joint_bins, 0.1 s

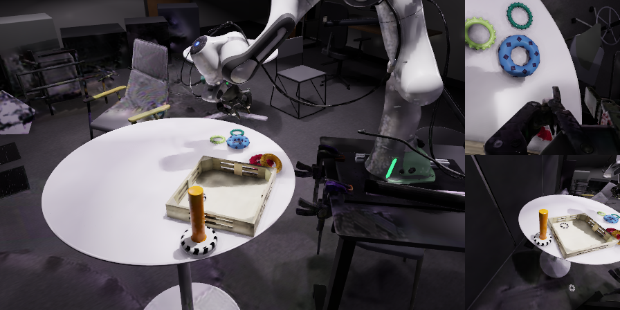R joints 0 24 -3 -109 -25 109 -93, 520 -128 183, -37 -42 -83, -88 -14 46, 38. Camera 405 1069 741, 11 -84 -53, -99 -13 0

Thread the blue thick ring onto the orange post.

128 147 129 150 126 118 108 107
